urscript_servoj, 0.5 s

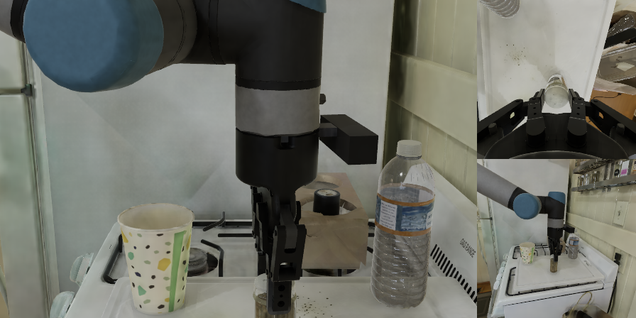R joints -203 -85 112 -117 -90 -19, 499 -70 157, 0 0 -100, -9 -100 0, 40. Camera 347 -569 429, 22 94 -27, 97 -23 0
servoj([-3.5514, -1.4831, 1.9533, -2.0363, -1.5716, -0.3236])
rq_move(136)

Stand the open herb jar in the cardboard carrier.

servoj([-3.4489, -1.5024, 1.7842, -1.8468, -1.5711, -0.2210])
rq_move(255)
